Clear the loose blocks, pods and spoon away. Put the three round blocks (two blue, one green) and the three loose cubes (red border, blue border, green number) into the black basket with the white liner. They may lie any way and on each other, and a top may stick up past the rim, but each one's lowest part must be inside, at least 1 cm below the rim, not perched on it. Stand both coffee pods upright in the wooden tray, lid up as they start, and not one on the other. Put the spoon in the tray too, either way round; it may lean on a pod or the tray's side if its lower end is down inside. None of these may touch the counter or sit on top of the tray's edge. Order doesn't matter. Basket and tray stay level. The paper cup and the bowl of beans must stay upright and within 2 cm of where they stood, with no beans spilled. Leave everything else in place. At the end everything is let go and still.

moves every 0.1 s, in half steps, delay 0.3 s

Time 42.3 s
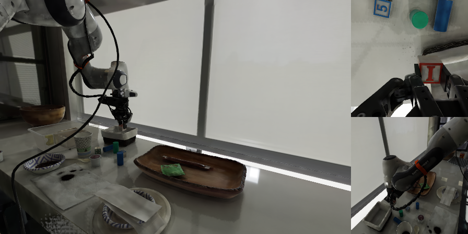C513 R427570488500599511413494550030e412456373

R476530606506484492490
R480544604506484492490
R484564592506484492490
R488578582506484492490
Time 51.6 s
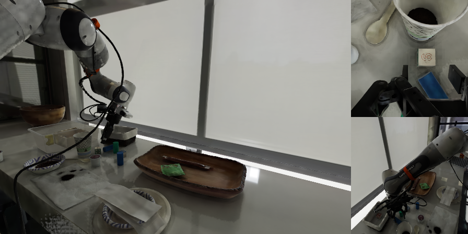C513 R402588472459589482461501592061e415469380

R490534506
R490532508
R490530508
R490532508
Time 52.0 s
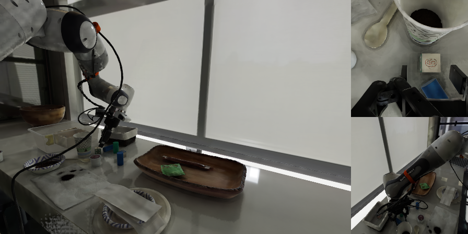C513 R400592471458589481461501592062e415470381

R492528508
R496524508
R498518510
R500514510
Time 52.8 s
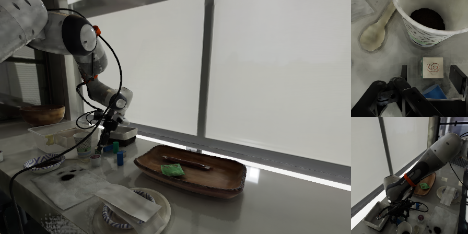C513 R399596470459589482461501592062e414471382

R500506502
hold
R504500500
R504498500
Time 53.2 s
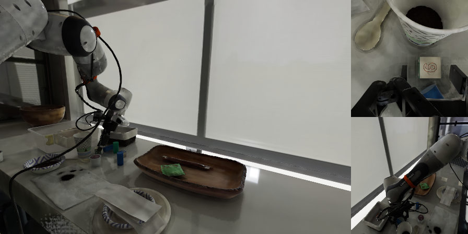C513 R398597471459590483462500592062e414472382

hold
hold
hold
hold
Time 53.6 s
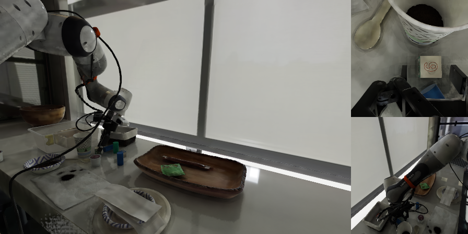C513 R399597471459590483462500592062e414472382

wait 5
R500498500500500500460
R500498500500500500460
R500498500500500500460
R500498500500500500460
R500498498500500500461
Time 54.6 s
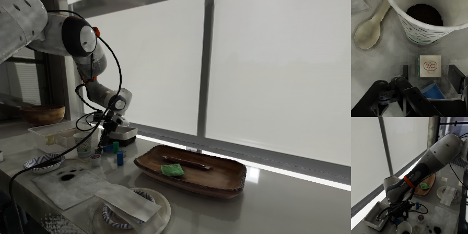C513 R399597471460590483462500592054e414472382

R500498498500500500470
R500500498500500500471
R500500498500500500471
hold
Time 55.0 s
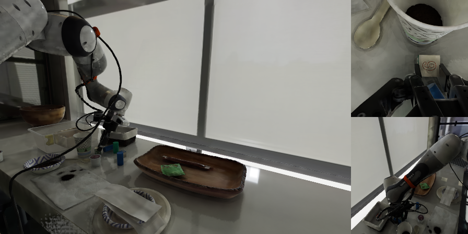C513 R399597471460590483462500592029e414472382

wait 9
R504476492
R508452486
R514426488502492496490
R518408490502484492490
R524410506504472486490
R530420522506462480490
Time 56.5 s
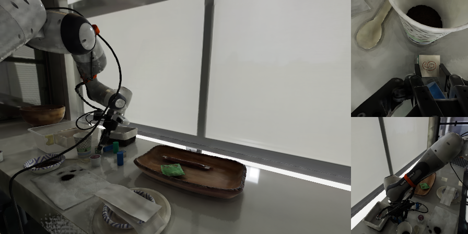C513 R399594471460590484462499592029e413470381

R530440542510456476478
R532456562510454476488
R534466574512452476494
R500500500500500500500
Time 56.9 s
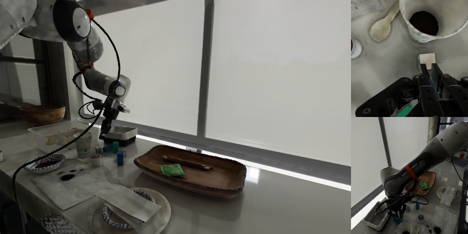C513 R402581473467593484450498587009e412464378

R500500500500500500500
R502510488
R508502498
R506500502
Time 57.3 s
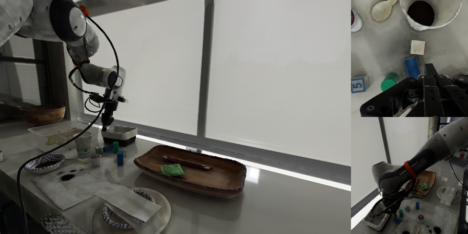C513 R403574478476596484437497578000e409463379

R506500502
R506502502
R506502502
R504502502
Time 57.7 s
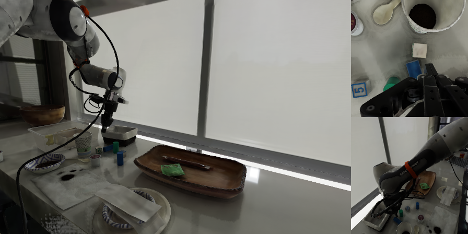C513 R403575477475596484438497578000e409463378

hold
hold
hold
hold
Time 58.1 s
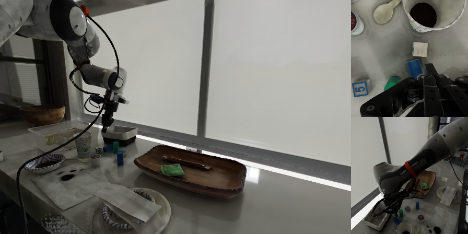C513 R404574478475596484438497578000e409463378

hold
hold
hold
hold
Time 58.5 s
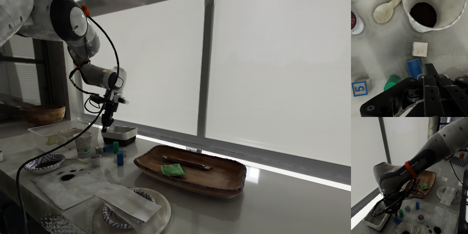C513 R404575478476596484438497578000e409463378

R500502500500500500540
R500502500500500500540
R500502500500500500540
R500502500500500500540
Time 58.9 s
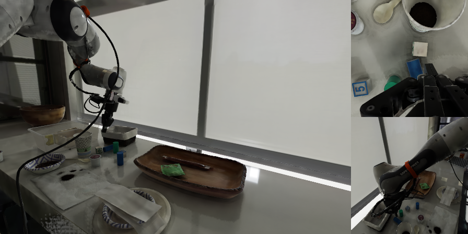C513 R404575478476596484438497578001e410463378

R500500500500500500540
R500500500500500500530
R500500500500500500521
R500500500500500500511
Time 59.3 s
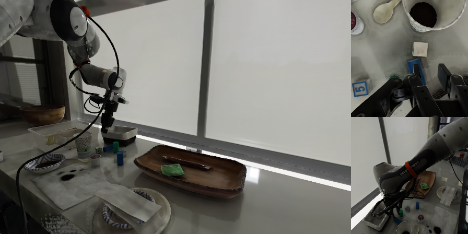C513 R404575478476596484438497578036e410463378

hold
hold
hold
hold
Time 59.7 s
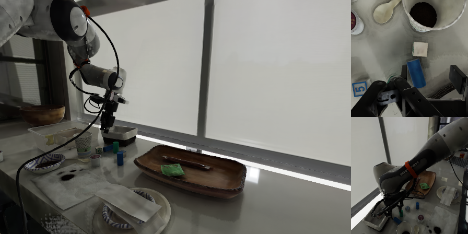C513 R404575478476596484438497578062e410463378

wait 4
R498520498496502504500
R496540494492506506500
R492562490488508510500
R486576490486510514500
R480576494486510518500
R478566500488510518500
R478552504490510516500
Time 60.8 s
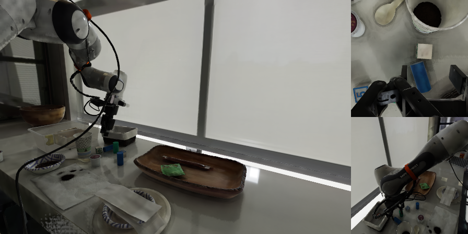C513 R404580475475595481440500580062e410465380

R482530508492508512500
R482520508494506510500
R482514506496504510500
R482514504496502508500
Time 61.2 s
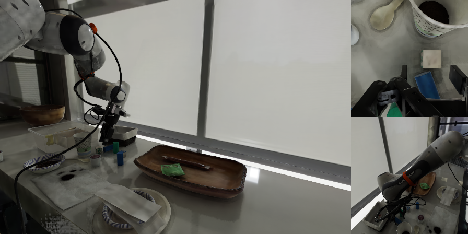C513 R402591473469592478443501582062e412472383

R484514504496502508500
R484516504498502508500
R484516506498502508500
R484518506498502508500
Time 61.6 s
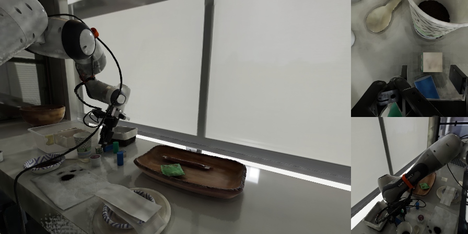C513 R401594473467592477444501583062e412474384

R486514508500502506500
R488510510500502506500
R490504512500502506500
R492502514500502506500
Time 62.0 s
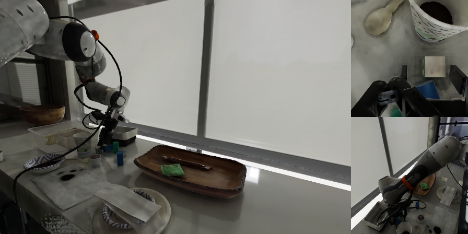C513 R400596471466591476444502583062e412475384

R492500514502502506500
R492500514500502506500
R494502510
R496502506
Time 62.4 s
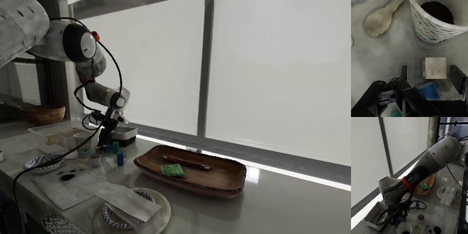C513 R399597471466591475444502583062e412476384

hold
hold
hold
R502498496
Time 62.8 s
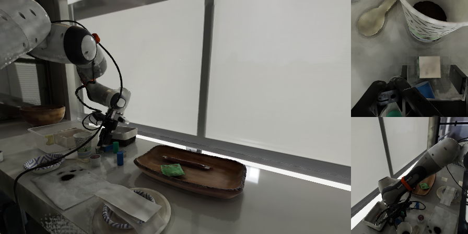C513 R399597473464590477446500584062e412477385

R502498498
hold
hold
hold
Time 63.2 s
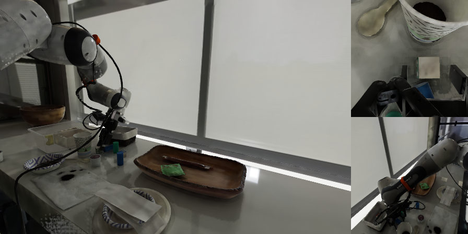C513 R398597473463590476445500584062e413478385

R500500496500500498460
R498500496500500498460
R498500496500500498460
R496500494500500498460
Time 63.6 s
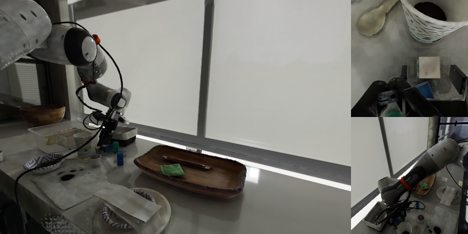C513 R398597473463590476445500583060e413478385

R498498494500500500462
R498498494500502500470
R500498494500502500471
R500498494500502500471
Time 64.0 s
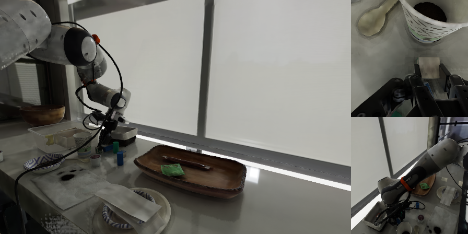C513 R398597473464590475445500583029e412478385

R502474488
R506448484
R512414482502496496490
R516384478504492494490
R524382498508480488490
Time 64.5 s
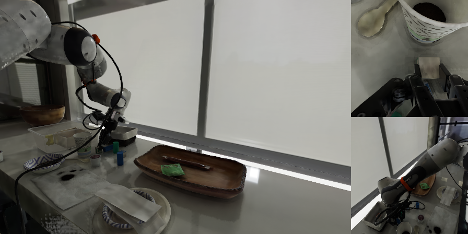C513 R398597473463590476445500583029e412477385

R532394514512470480490
R538420536516462476490
R538444556518458474490
R540460572520456474490
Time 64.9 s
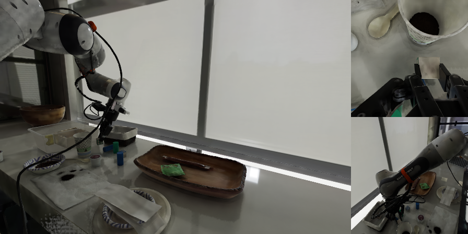C513 R400583475466591477441498581029e411471382

R542468580520456474490
R544472588522458476490
R544476594522458478490
R546480598524458480490
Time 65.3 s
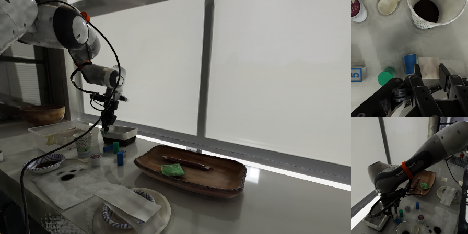C513 R404572482481596482426498567029e408468381

R548484602526458482490
R544512596524462484490
R540540590524466486490
R530574568518476488490
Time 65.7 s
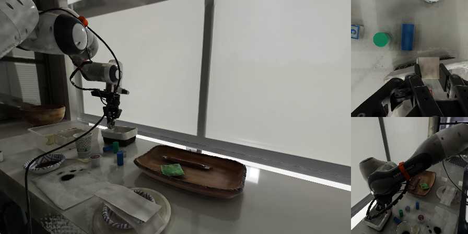C513 R409567493492599490413498550029e406472384

R520596546512486490490
R516598532508492492490
R512586526506496494490
R512568524506498494490
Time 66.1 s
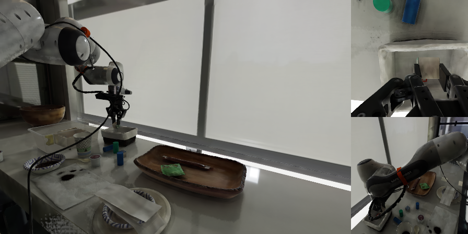C513 R413571503497600498407498536029e406479387

R512542522506498494490
R512532522506498494490
R512528520506498494490
R512528520506498494490
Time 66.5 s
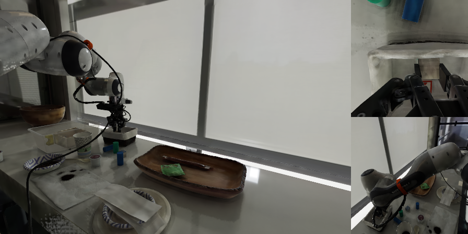C513 R413584504498600498406499535029e406487389

R512528518506498494490
R512526518506498494490
R512524518506498494490
R512524518506498494490
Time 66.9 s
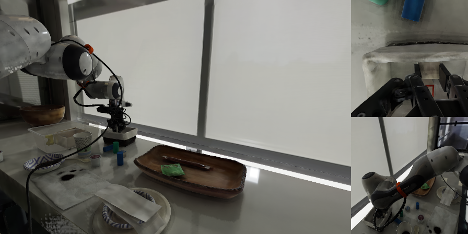C513 R413588504498600498406499535029e406489389

R512524518506498496490
R512518518506498496490
R512512518506498496490
R512508518506498496490
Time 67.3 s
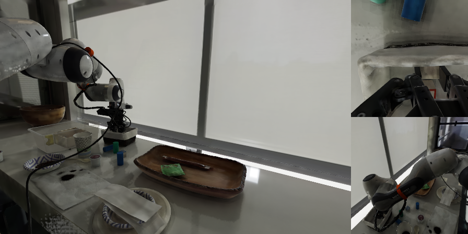C513 R413592504498600499406499535029e406491390

R512504516506498496490
R510504512504498496490
R506504508
R504502504
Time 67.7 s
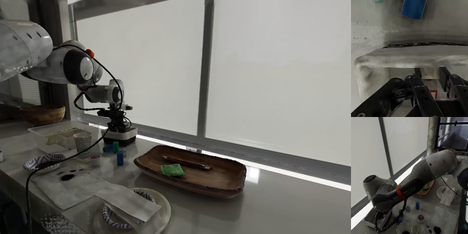C513 R414593505499600500406499534029e406493390

hold
hold
hold
hold
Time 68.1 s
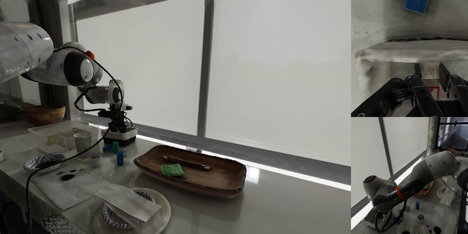C513 R415594506501600501406500533029e406494390

R498500498500500500524
R498500498500500500524
R498500498500500500524
R498500498500502502516
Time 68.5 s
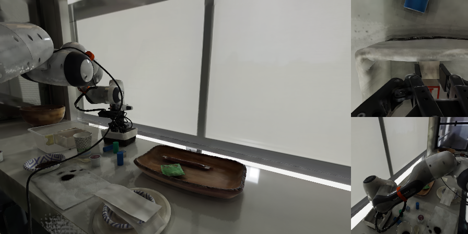C513 R415594506501600501406500533029e406494390

R498500498500502502506
hold
hold
hold
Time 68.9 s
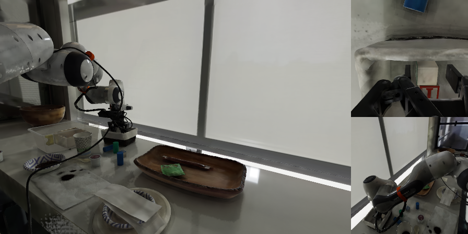C513 R415593507501600501406500533053e406494390

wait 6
R498472498
R498448498
R500412496
R500384488
R504384468496486500500
